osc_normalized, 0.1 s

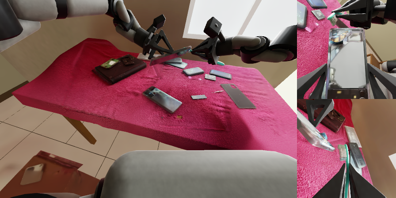R 516 -139 153, 65 64 -40, 73 -40 55, 6. L 472 -17 158, -29 -86 -42, -71 -10 70, 72. Base. Camera 64 58 329, 70 -1 -72, 0 -100 1

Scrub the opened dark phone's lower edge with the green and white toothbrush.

[-0.004, 0.009, 0.009, -0.001, -0.007, 0.007, 1.00, 0.001, -0.001, 0.002, 0.000, 0.000, 0.000, -0.21, 0.000, 0.000, 0.000]
